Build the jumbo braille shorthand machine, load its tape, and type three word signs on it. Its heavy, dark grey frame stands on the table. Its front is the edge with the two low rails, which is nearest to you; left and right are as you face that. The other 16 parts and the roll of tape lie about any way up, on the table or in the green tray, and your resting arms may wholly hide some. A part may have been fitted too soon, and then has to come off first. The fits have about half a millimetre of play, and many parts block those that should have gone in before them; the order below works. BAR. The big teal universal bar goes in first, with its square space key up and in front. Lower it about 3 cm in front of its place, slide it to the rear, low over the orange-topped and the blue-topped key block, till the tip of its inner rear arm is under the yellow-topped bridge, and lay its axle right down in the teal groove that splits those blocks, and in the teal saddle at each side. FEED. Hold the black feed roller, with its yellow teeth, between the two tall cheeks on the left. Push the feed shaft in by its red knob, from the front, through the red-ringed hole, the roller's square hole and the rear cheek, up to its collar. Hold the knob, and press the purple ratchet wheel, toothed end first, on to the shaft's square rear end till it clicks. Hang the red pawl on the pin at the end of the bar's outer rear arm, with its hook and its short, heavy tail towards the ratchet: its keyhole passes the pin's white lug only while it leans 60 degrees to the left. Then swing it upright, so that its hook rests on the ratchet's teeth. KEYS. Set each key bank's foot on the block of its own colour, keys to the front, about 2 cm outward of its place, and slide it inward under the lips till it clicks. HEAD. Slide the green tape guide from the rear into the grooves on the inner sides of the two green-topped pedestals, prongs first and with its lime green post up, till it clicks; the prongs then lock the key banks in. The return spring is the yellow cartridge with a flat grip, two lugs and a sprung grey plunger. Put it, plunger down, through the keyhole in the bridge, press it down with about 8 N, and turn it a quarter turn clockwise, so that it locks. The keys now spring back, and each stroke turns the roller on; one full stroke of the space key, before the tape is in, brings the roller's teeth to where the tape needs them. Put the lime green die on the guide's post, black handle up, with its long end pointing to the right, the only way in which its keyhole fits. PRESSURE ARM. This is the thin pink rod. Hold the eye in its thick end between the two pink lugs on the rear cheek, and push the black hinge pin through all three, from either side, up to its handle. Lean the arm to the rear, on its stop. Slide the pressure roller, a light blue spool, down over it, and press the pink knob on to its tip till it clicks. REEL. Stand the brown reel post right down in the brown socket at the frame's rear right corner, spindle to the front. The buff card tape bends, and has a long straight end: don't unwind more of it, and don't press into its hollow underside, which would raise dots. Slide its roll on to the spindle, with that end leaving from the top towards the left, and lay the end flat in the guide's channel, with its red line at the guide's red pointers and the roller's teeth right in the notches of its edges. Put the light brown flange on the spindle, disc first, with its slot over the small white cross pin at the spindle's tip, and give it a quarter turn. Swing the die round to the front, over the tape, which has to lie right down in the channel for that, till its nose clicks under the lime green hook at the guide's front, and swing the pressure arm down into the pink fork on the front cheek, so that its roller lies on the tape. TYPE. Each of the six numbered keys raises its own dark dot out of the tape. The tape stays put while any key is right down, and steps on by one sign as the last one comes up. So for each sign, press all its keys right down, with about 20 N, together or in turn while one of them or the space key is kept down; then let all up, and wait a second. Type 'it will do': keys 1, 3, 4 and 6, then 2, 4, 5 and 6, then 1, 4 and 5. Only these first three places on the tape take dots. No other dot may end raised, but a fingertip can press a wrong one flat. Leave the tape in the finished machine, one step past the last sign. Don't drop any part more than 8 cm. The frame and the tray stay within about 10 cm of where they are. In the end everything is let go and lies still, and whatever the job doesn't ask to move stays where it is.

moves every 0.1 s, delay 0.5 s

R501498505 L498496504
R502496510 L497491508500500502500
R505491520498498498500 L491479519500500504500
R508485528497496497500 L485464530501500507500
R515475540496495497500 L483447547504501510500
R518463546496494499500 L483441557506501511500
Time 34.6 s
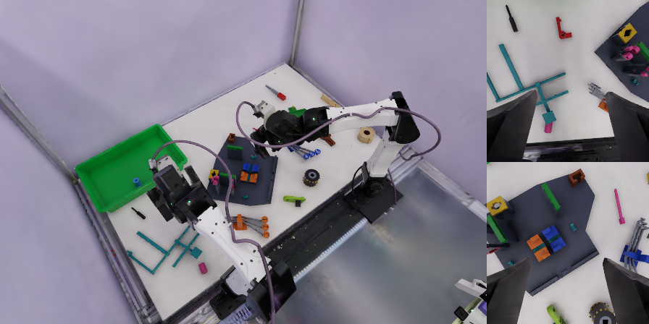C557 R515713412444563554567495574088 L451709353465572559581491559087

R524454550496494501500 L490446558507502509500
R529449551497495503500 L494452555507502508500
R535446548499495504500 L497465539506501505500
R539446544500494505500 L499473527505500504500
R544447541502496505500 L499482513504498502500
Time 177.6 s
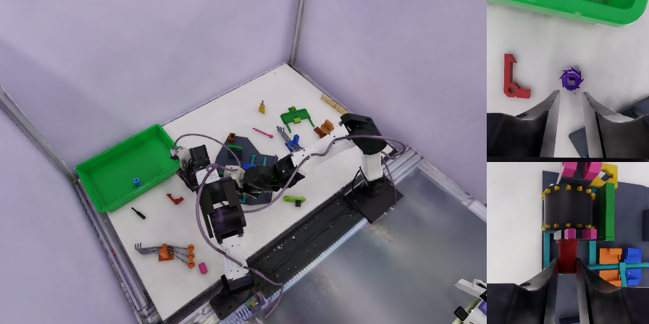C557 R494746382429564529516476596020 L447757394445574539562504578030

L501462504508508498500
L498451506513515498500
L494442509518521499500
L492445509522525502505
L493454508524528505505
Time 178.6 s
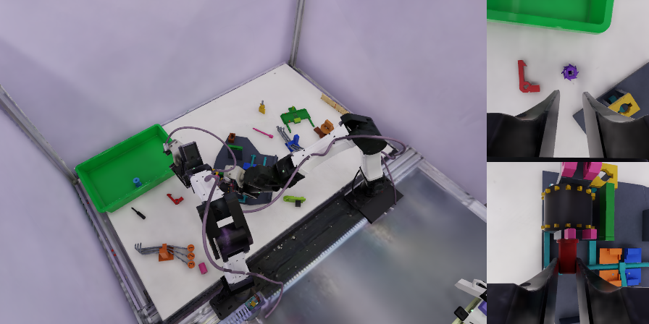C557 R494746382429564529516476596020 L446741392455571555572492569032

L501480507530529525505
L503490505527525524508
L504500503523521522505
L506506502519517519505
L507505502516514517500
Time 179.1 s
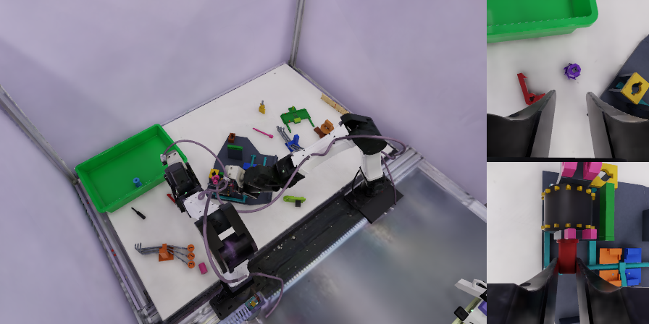C557 R494746382429564529516476596020 L444745388471558576588485544040

L505492509515511516500
L502483516514509514500
L500478515513507512500
L501478512511506510500
L501479509509505508500
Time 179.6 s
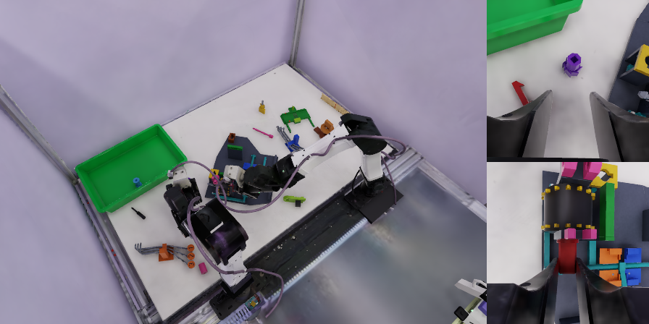C557 R494746382429564529516476596020 L445754386482541589597491523049

L502480507508505507500
L503482507507505507500
L503483506507505507500
L503484506506504506500
L502487504505503505500
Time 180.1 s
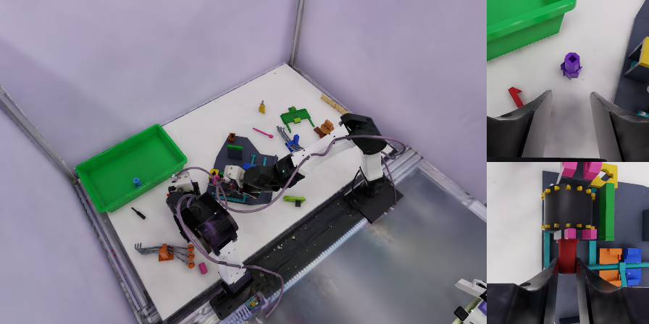C557 R494746382429564529516476596020 L445756387483534593598496519049

L502492502503502503500
L502495501
L502498499
hold
hold
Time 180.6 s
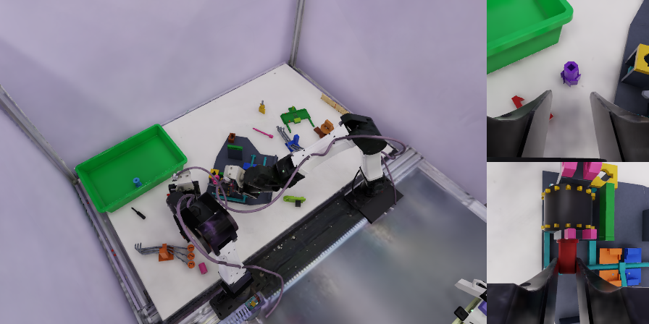C557 R494746382429564529516476596020 L445753389485529594599500516049

hold
hold
hold
hold
L499502499
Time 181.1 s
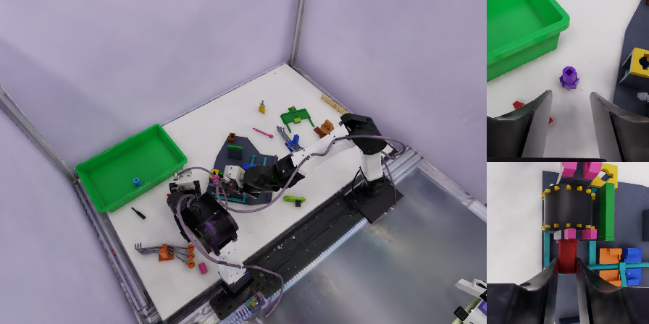C557 R494746382429564529516476596020 L445752389486527595599502514049

L499502500
L499502500
L500504504
L500506509
L498510515
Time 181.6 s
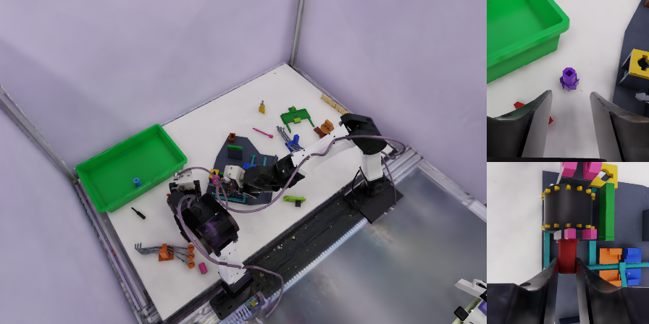C557 R494746382429564529516476596020 L445751390486526595599502514049

L495514519
L491515522
L490512523
L490507522502497501500
L490504521503497501500
L490503517503497500500
L491502515503497500500
L492501511503497500500
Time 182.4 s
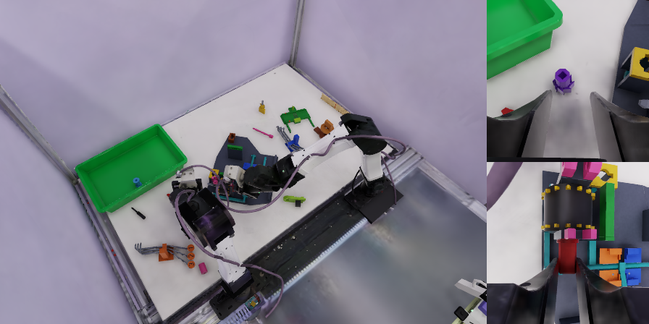C557 R494746382429564529516476596020 L447756393488529595599501512049

L493500509502498500500
L493500508502498499500
L493500507502498499500
L494500507
L494501506
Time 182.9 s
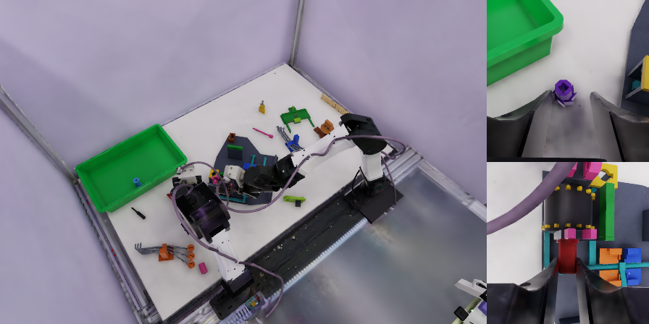C557 R494746382429564529516476596020 L445758398487529595599502513049

L495501505
L496500503
L498499502
L499498501
hold
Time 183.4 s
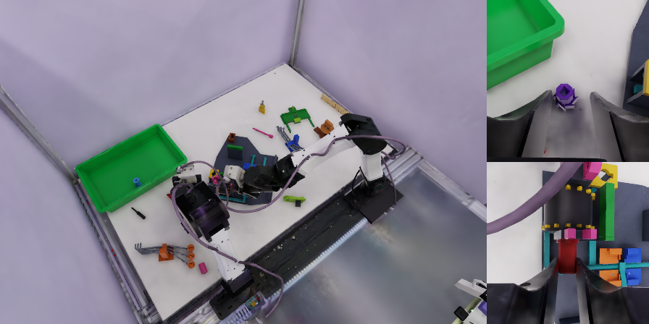C557 R494746382429564529516476596020 L445758399487528595599502513049

hold
hold
L500500500500500500460
L500500500500500500460
L500500500500500500460
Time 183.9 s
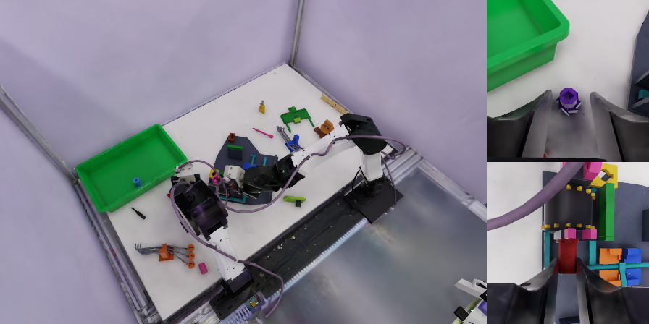C557 R494746382429564529516476596020 L444758400485527595599501515049

L501504498498500499482
L501504498499500499482
L501504498499500499482
L501503498
L501503498
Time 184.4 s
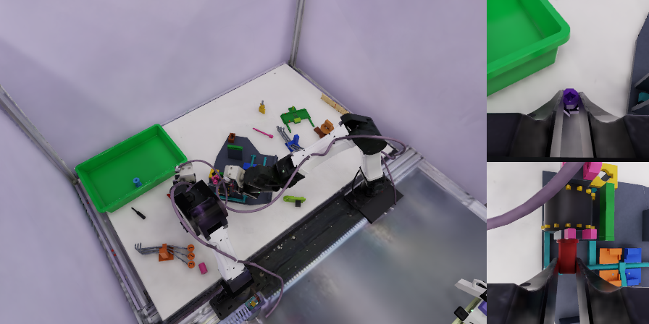C557 R494746382429564529516476596020 L443757401485525596599502515019

L501503498
L501503498
L502503498
L502503499
L502503499
L501503498
L501502498
L501502499
L502502499
L502501499
L501502499
L501501499
hold
L501501499
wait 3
R499500499496500501490 L500495500
R500500499492500501490 L500489500
R500500499487499502490 L499484500499500499490
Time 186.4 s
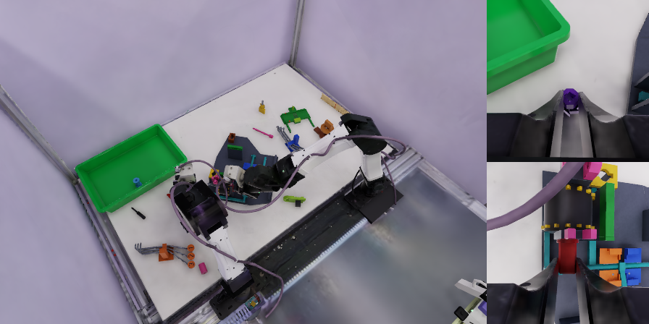C557 R494746382429564529516476596020 L444757401485526596599502515018

R500499499482499503490 L498478500499500497490
R501500498478499504490 L497477503498499494490
R501500498477499505490 L496476506497499491490
R501500498479499505490 L494474510497499489490
R501500498481500504490 L493473512497499487490
R501500498487500503490 L494474510496498485490
R501500498491500503490 L494477508495498482490
R501500498494500502490 L495480505493497481490
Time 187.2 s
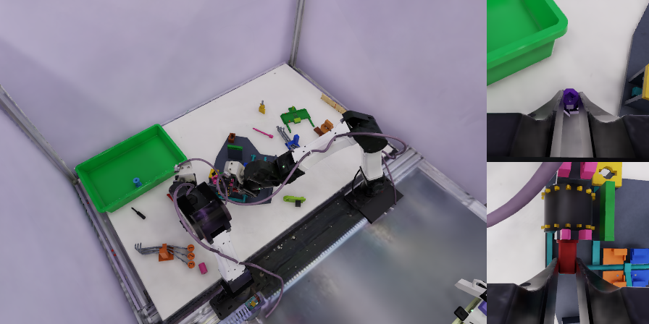C557 R494746382428566521516487598020 L445757399487532594599496515018

R501500498496500502490 L495481504493497480490
R501500498496500502490 L497482503493496479490
R501500498497500502490 L499482502493496479490
R501500498497500502490 L499482501493495479490
R501500498497500502490 L500483500492495478490
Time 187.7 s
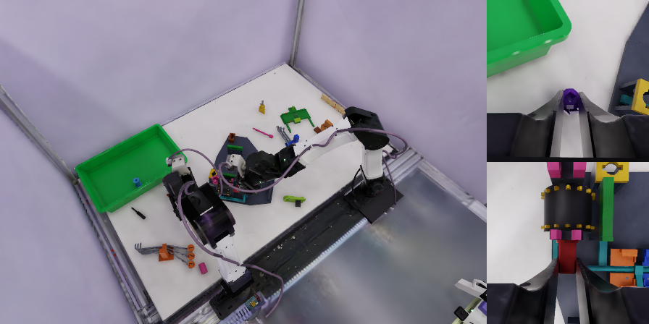C557 R494746382427567511517503599020 L445756400491542590596481519018

R501500499497500502490 L501485499491495478490
R501500499497500502490 L501487498491494477490
R501500498497500502490 L503490497489494475490
R501500498497500502490 L505492495488493473490
R501500498497500502490 L506491494487492473490
